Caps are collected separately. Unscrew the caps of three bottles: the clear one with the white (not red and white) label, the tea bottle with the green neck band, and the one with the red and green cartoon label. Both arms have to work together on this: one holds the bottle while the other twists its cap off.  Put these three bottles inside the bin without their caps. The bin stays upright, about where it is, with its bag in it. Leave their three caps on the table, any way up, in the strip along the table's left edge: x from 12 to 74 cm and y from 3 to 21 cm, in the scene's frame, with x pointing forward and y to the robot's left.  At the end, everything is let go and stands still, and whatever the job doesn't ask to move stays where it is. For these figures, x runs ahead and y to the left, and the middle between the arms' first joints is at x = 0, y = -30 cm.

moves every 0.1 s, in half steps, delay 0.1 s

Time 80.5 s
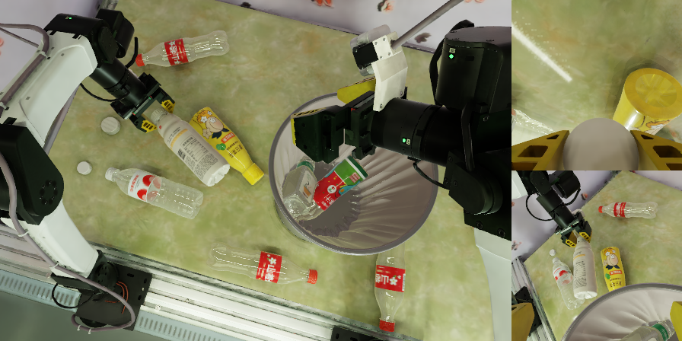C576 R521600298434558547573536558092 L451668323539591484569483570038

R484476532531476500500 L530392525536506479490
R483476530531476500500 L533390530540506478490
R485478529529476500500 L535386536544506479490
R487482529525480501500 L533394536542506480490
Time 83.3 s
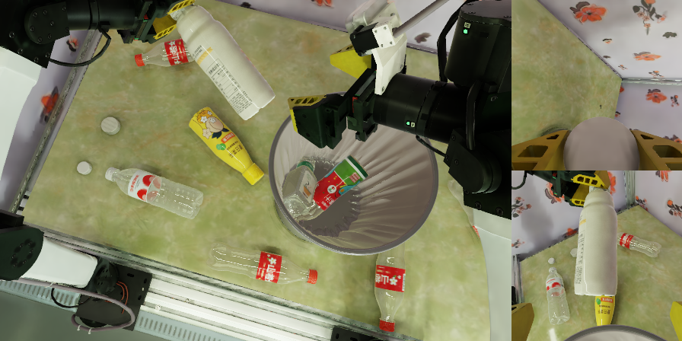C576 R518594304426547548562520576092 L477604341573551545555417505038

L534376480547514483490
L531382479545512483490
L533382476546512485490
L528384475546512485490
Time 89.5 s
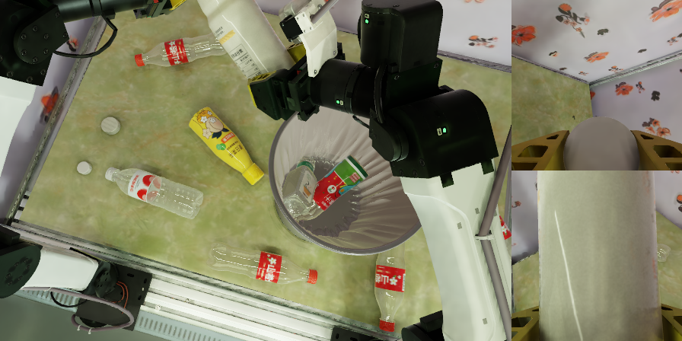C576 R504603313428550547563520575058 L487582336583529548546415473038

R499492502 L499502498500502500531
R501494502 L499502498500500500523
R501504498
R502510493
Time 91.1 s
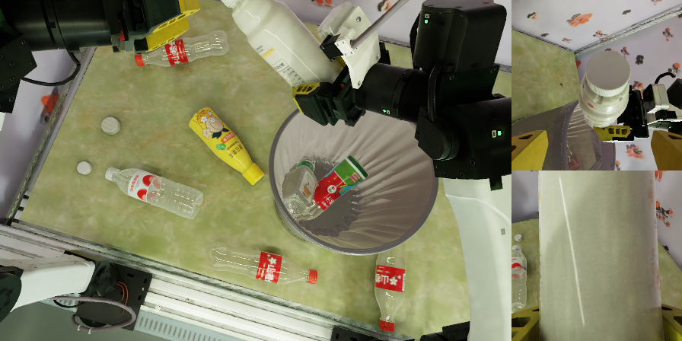C576 R520605313432554551556493582058 L483584320592527527535413466068

R559496446522474481490 L530490423519532501500
R557498438524470481490 L534496422519534503500
R544496442518474484490 L527496432515528502500
R546492441521476486490 L526496437516528504500
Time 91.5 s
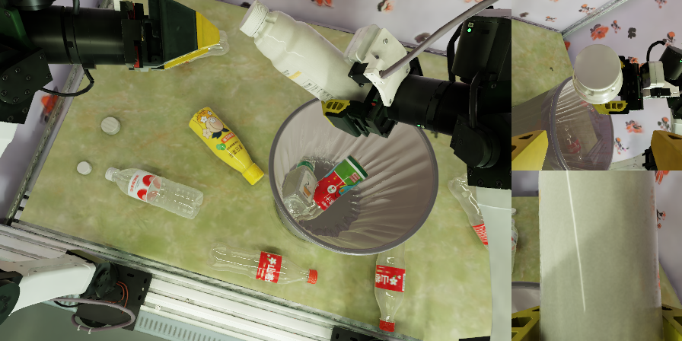C576 R530605309434555551547478586058 L490585310596526513530415457068

R537492440519474486490 L524496445516526506500
R536496438518474489490 L527494447516526506500
R531494448514480492490 L522488459514522504500
R521496448511480495490 L517488472512518505500
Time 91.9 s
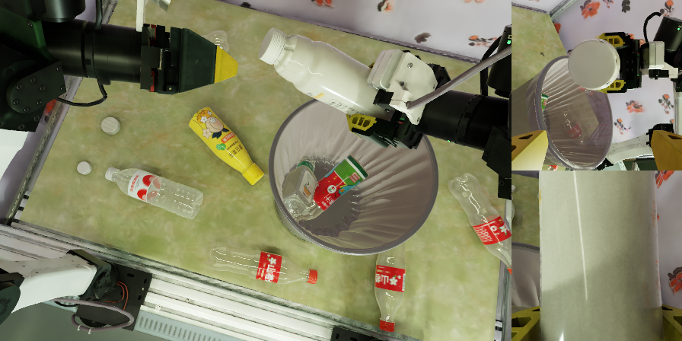C576 R537605305435556551537465586058 L494586303596529503526418450068

R513496451509482495490 L515490481510514506500
R514496453508484498490 L517490481510514506500
R514496454506486498490 L515492479510512506500
R512494455504486501490 L512492482510512506500
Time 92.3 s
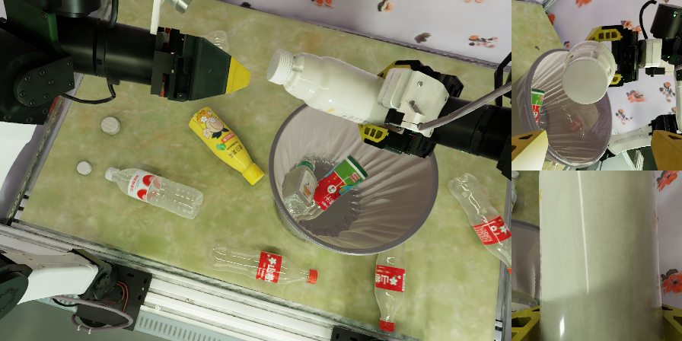C576 R541606302435556551530458585058 L498586300595531497524420445068

R510494456504486501490 L510492485510510506500
R510494454504488501490 L511492487510510506500
R506494457502488501490 L507494490507508504500
R503492460499490504490 L502494493552520500500
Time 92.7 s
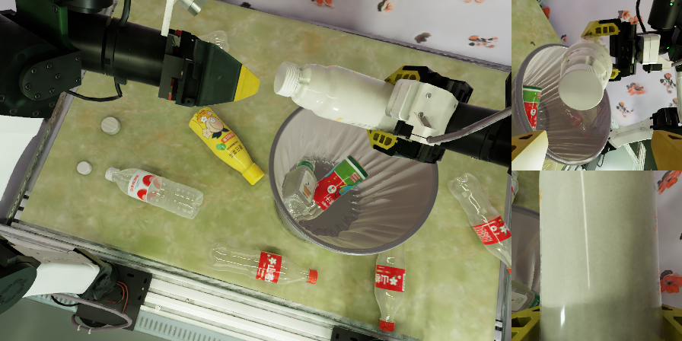C576 R543606301435556551526453584058 L500585298594533493523422442068

R498494465498492507490 L499496496596534494500
R497492468496494507490 L497494497632546490500
R495492468496494507490 L499492498651554489500
R497492468496496507490 L499492498659556488500
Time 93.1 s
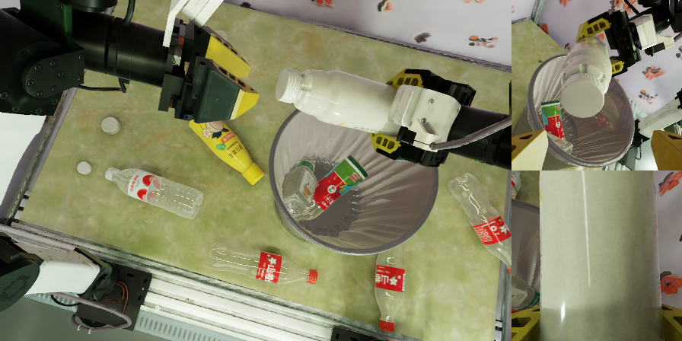C576 R544606300435556551524452584058 L501586298594534491510450414068

R496494472496496507490 L499492498665558487500
R496496480497498505490 L498494499622542490500
R498500492 L498494499577526495500
R500506500 L498494499541512497500
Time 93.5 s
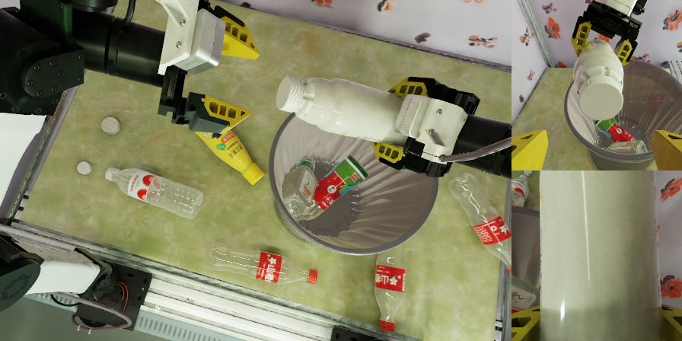C576 R543604296432555549524453585058 L501585297594534491485514402068

R501506502 L498494499523506500500
R501504504 L498494499515502500500
R501502504 L498494499511502501500
L498494499
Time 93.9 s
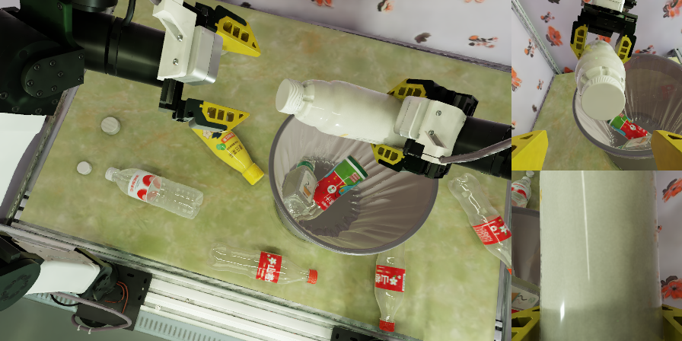C576 R543604296432555549524454585057 L501586297594534491481526405068

L498494499
hold
L501506502
L501506502
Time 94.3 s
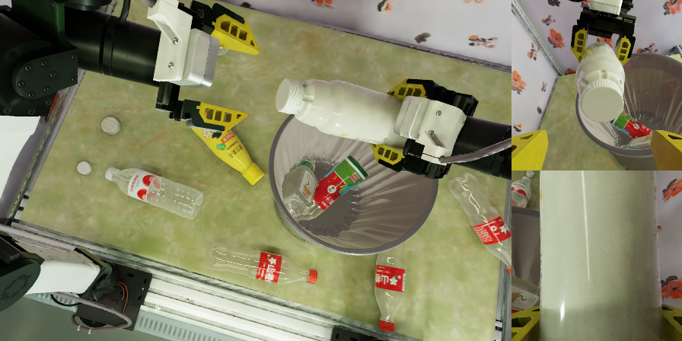C576 R543604296432555549524454585057 L500584297593534491481529406068

hold
hold
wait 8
L518506497509504495508
L534512495517508493508
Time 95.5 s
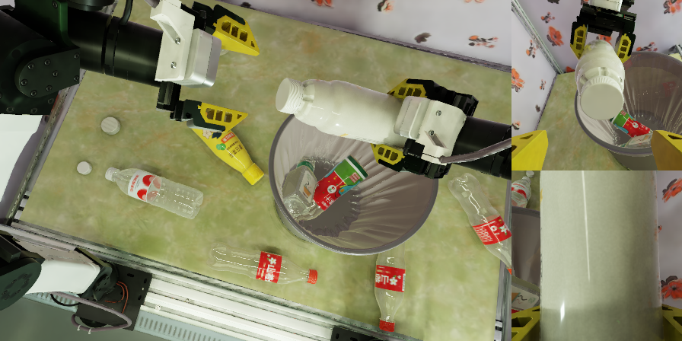C576 R543604296432555549524454585057 L500585297593535491481528406070

L536514496517508493500
L531506498519504493500
L525498501521502492500
L523498500519502493500
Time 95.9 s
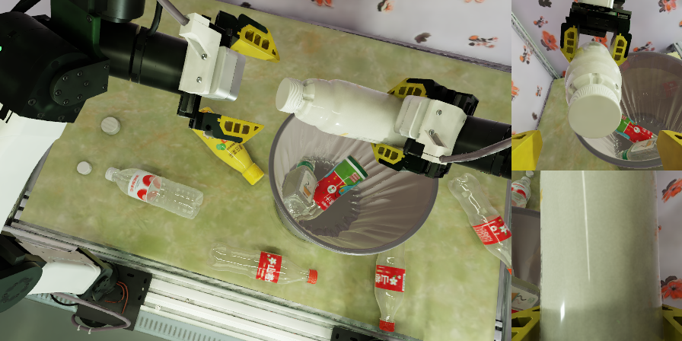C576 R543604296432555549524454585057 L506589296593535488477532408075

L518496499517502493500
L513496501515500494500
L511498501513500494500
L513500501511498495500
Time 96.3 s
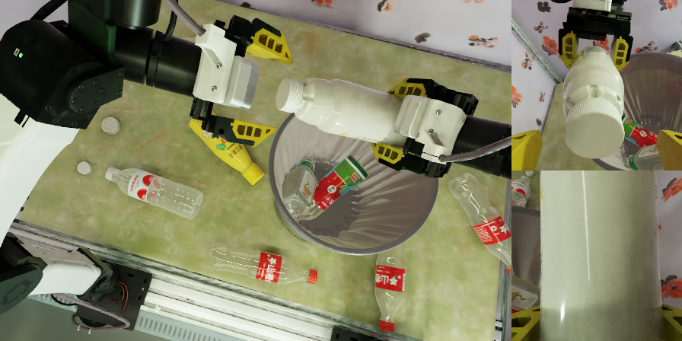C576 R543605296432555549524454585057 L509589295593534488476536410075

L515500500509498495500
L512498499507498496500
L506494500507498496500
L501494502505498496500
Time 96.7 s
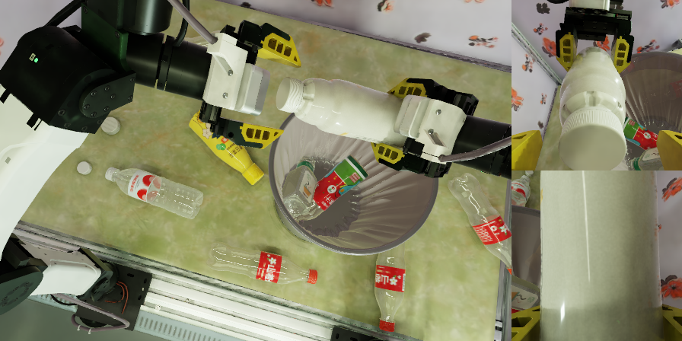C576 R543605296432555549524454585057 L512590295593534488475538411075

L499496502
L499496502
L499496502
L498496501
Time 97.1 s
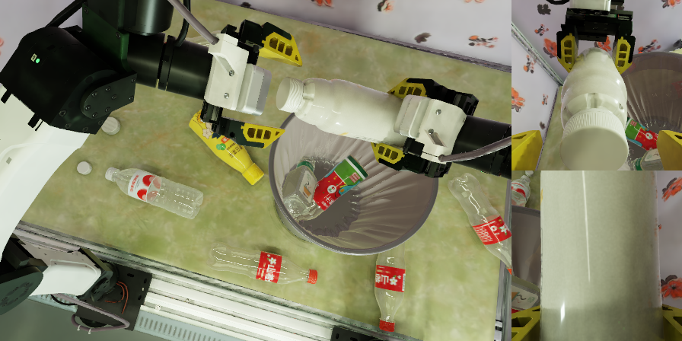C576 R543605296432555549524454585057 L512590295594533489475539411075

L498494499
L495492497
L495490495
L495490495
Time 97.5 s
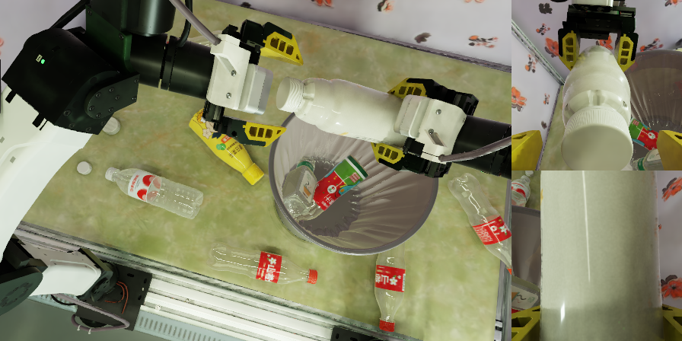C576 R543605296432555549524454585057 L512590296594533490476540412075

L497494497
hold
hold
hold
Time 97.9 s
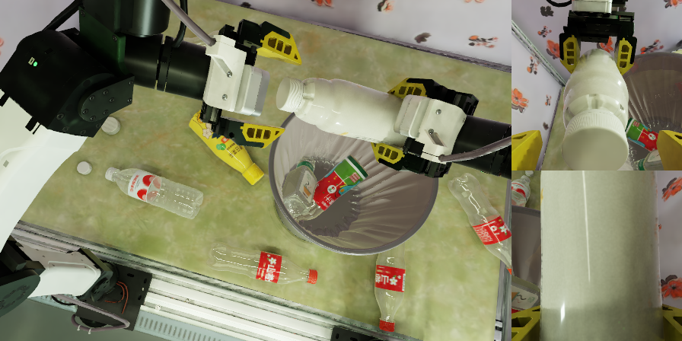C576 R543605296432555549524454585057 L512589295594532490477541412075

L500502500498500501460
L500502500498500501460
L500502500500500500464
L499502498498500501482
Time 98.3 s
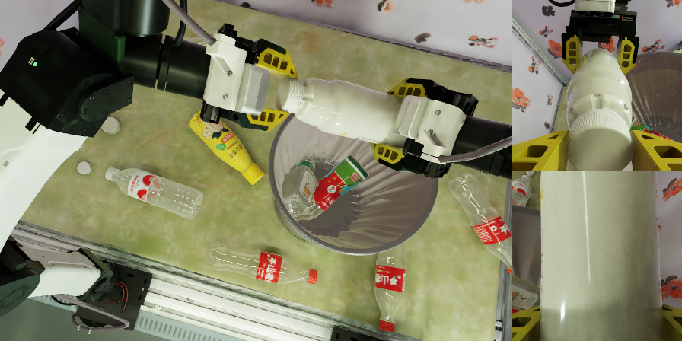C576 R543605296432555549524454585057 L512589296594532491477541412038

L499502498498500501483
L499502498498500501483
L499502498498500501483
L499502498454486505490
L498502499409472509490
L498502499371458514490
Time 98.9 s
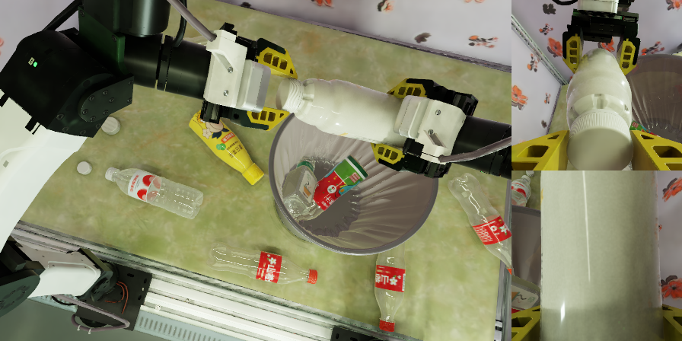C576 R543605296432555549524454586057 L512589296594532491480533408038

L497502497351452515490
L497502497342450516490
L497502497338450515490
L496500495336450515490
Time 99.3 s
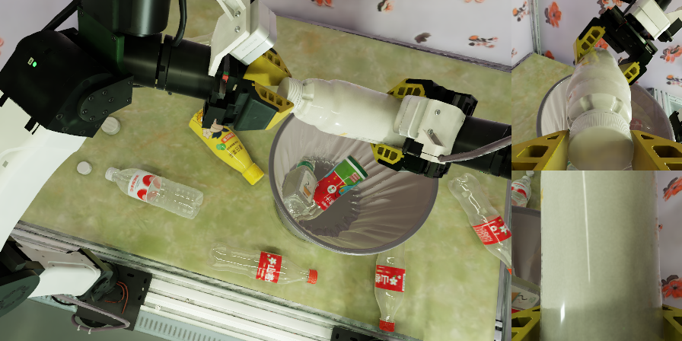C576 R543605296432555548524454586057 L512589296594532492500477403038

L496500493334450516490
L496500493333450514490
L495500491333450514490
L497500490335450513490
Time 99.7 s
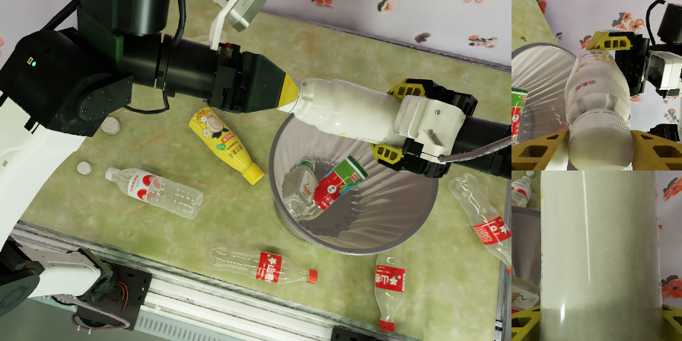C576 R543605296432555549524454586057 L512589297594532493527413459038

L497500490335452513490
L499500490335452513490
L499500490335452513490
L495498489380466509490
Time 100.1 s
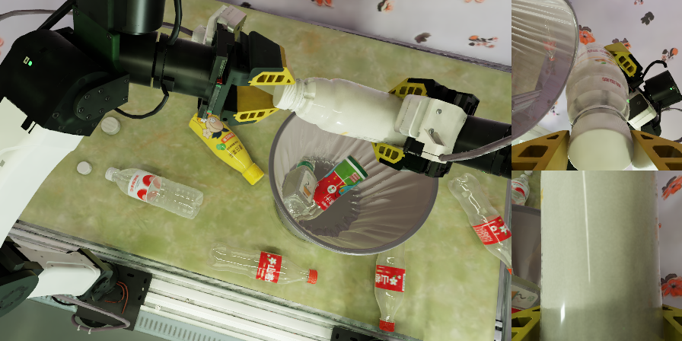C576 R544605296433555549524454585057 L511589298594533494532414540038

L493498490425482507490
L483496490461494503490
L476492490480500502490
L475490486487504499490
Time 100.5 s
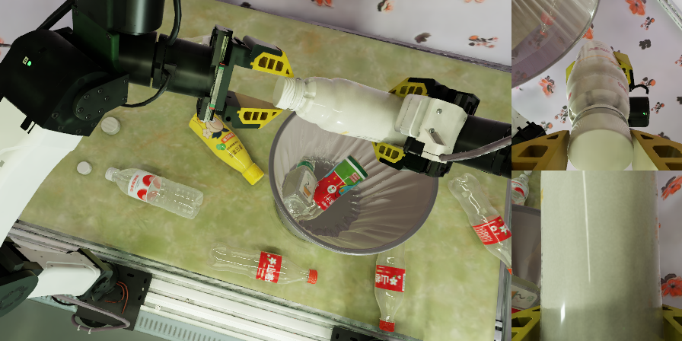C576 R544605296433555549524454585057 L510589298594533494527436572038

L473490487492506500490
L474486491496506499490
R499502496 L476484494
R499502496 L476478494
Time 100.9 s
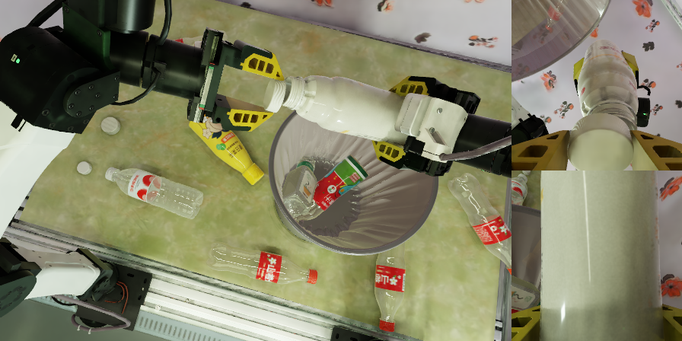C576 R544604296433555550524453585057 L507590297594534492528442577038

R499502496 L476474494505504496490
R498502494 L480474495509504495490
R498502494 L484474494509504495490
R499502496 L490474493511506495490
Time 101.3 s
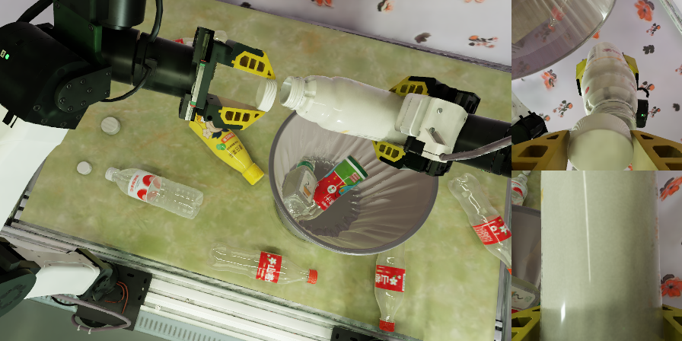C576 R544604296433555550524453585057 L505590297593535491528445578038

R499504496 L490474494510506493490
R499504496 L490474494510506493490
R499504496 L493476496511504495490
R499504496 L493478496511504495490
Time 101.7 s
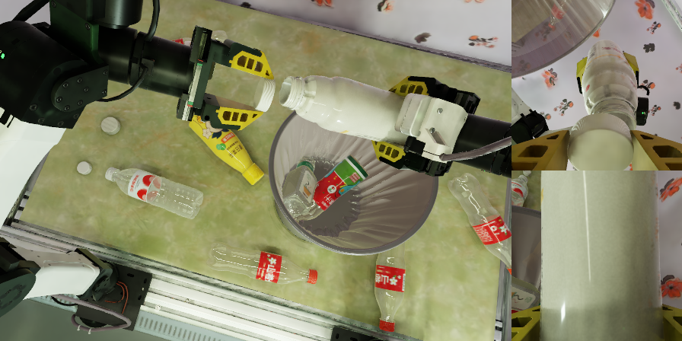C576 R543604296432555550524453585057 L505589297594534491528444578038

R499504496 L497486497507504496490
R499504498 L498496499
hold
hold
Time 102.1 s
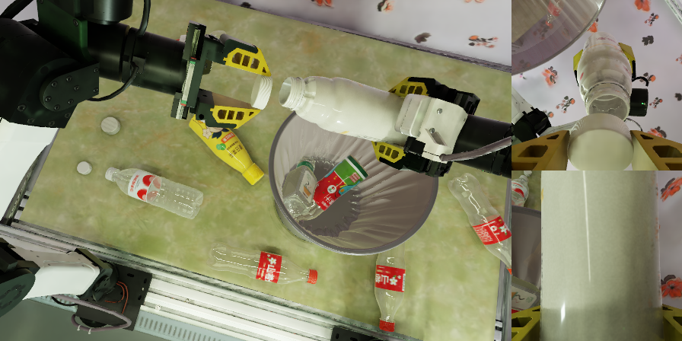C576 R543604296432555549524453585057 L504587296594532490528440575038

hold
hold
L473496506
L443490510501498502490
L448490506
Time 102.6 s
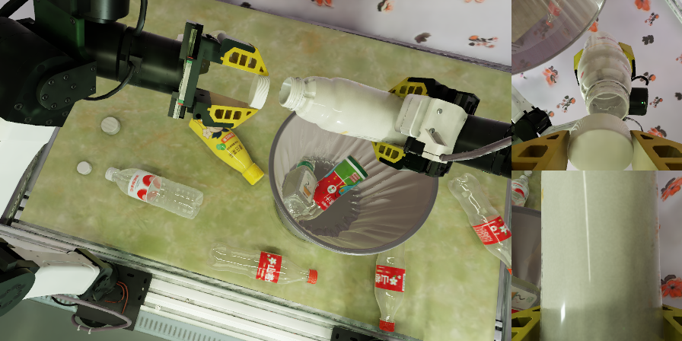C576 R543604296432555549524454585057 L502586297594532491528440575038

R503506497500498494490 L454520505507504510490
R506508492503496487490 L459556503509510518490
R508510492503496481490 L452576514513510523490
R509508495503498482490 L466570518505506519490
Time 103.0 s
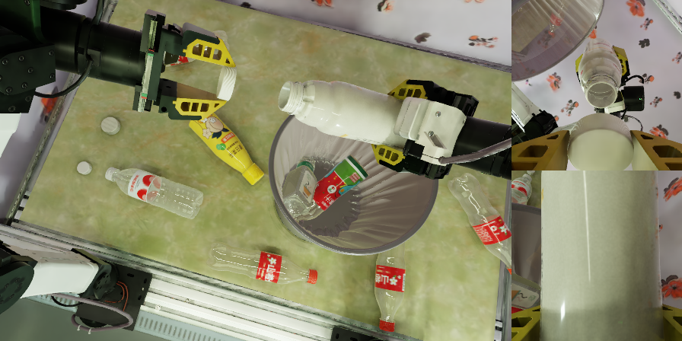C576 R543605295432556548522454586057 L493586299593535494529435570038

R513506496506498476490 L471582523506508521490
R515508496508496469490 L470592527509510524490
R517510493509494464490 L462608536511510530490
R513510496506494469490 L472598533506506527490
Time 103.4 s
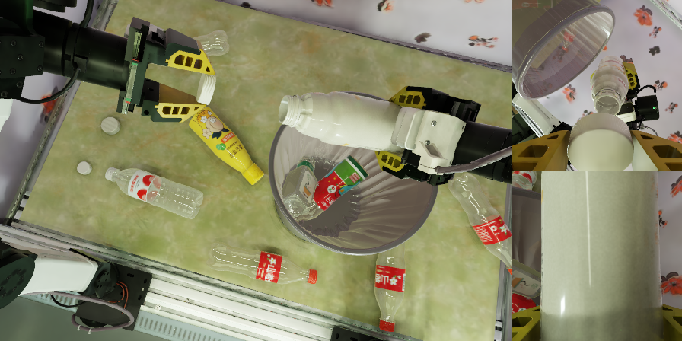C576 R545606293436561547516450585057 L487592301591542494536431563038

R515514496505494467490 L469604532506508529490
R518516497505494465490 L464608533507508531490
R521516492506494461490 L455620540508508535490
R517512495505496467490 L466606535502506531490
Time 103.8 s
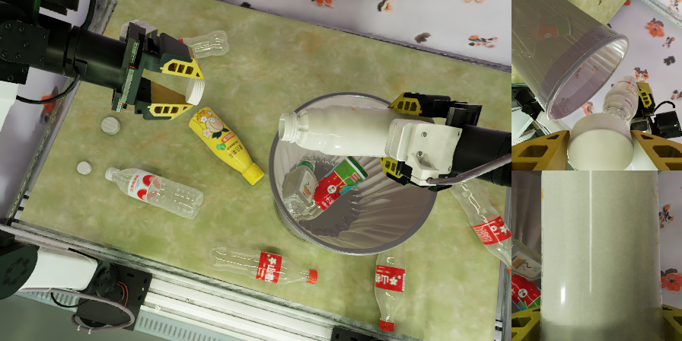C576 R546608292442567546506447585057 L481601305586551496544429555038

R520512496505496465490 L463606531503510532490
R519512495504494463490 L457608533503512534490
R521510494506492461490 L448618537505512538490
R518510497503494468490 L460602528499508532490
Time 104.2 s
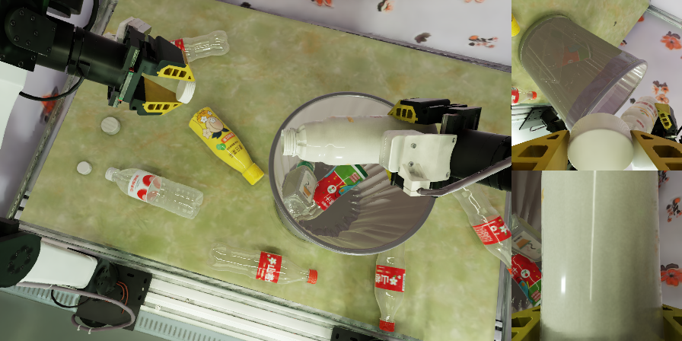C576 R547609290450574545496446584057 L476610310580560498553430547038

R520512496503494466490 L457602525500510531490
R520512496504494463490 L451602526501512533490
R521512494505492459490 L441612533502512537490
R521512494505492457490 L436618537503514539490
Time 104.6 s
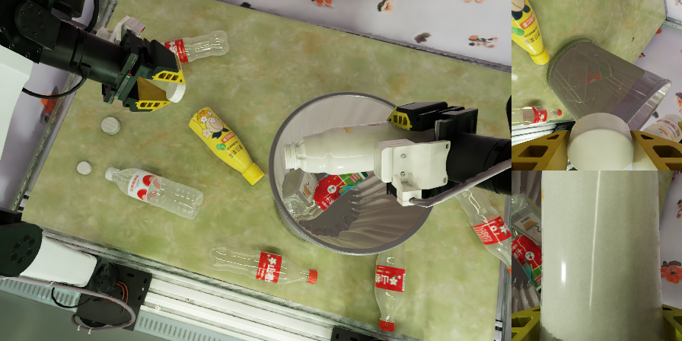C576 R548611289457579544485446583057 L470618314573568500563433539038

R523510493506492457490 L433620534503516541490
R524508495506492457490 L433616534503518541490
R524508495506492455490 L429612535503518541490
R523506493506492455490 L427612537503520541490
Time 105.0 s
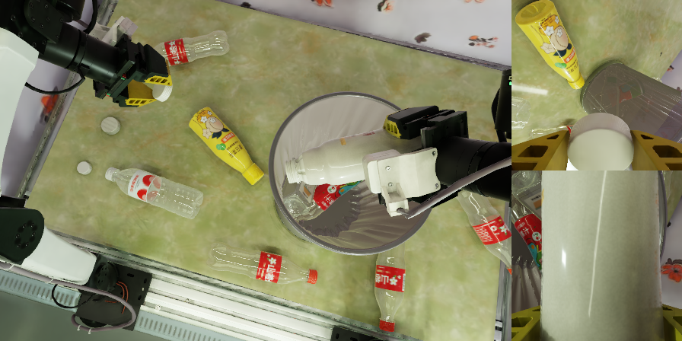C576 R549613287468585542472449581057 L461629320562578502574440530038

R523506493506492455490 L427610537503520541490
R523504493506492455490 L427610537503520541490
R523504493506492455490 L425610538505520540490
R523504492504492455490 L423608536505520540490
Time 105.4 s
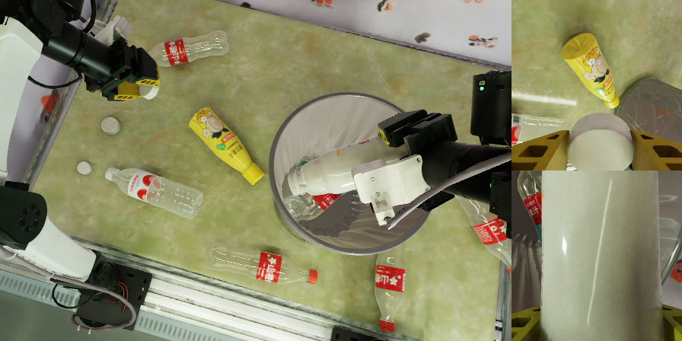C576 R549615286480589541458454578057 L452639326550586503585450520038

R523506493503492453490 L422608539505520540490
R525510493503492453490 L422606539503520541490
R525510493503494453490 L424608538503520539490
R526514495501494452490 L421608537503518539490
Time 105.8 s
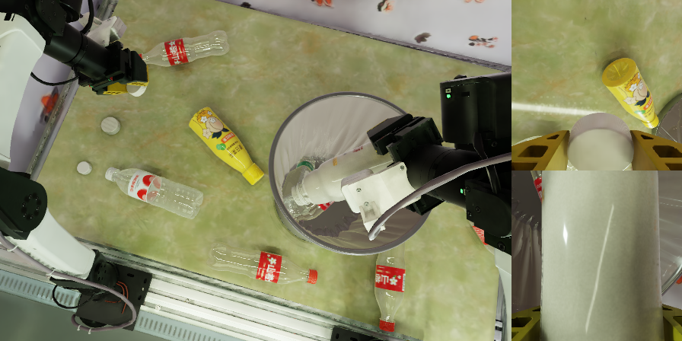C576 R549617285492591541446461575057 L442648332537593506592462509038

R526510497503494453490 L421608537503518539490
R526510497501494454490 L421608537503518541490
R529508498502498462490 L441590525499514532490
R527508501502498462490 L442592523497514532490
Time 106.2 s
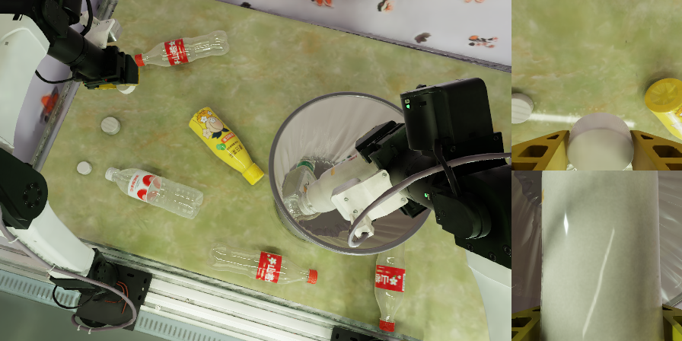C576 R549620284504592540436472572057 L433658338525596510597475499038

R525514501499496459490 L439596526499514534490
R521520502496494455490 L429608528498516536490
R522514504498496463490 L441596519496512530490
R522528510494498462490 L445602518496510528490
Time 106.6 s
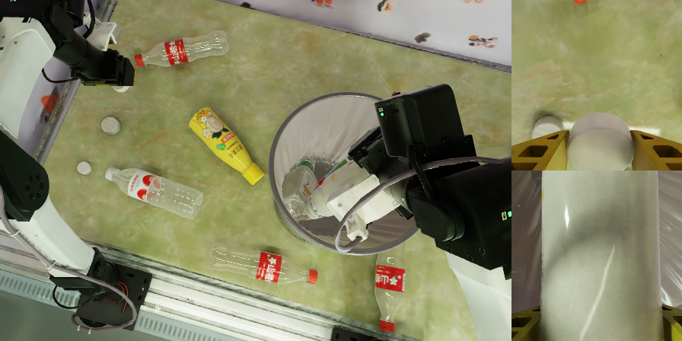C576 R549622284514591539431480569057 L426666343515598513599486491038

R523540514490498459490 L448606515497510528490
R518550518487496456490 L446618515497510528490
R519566515482498457490 L455624509494506524490
R523574514480502460490 L466622503493504519490
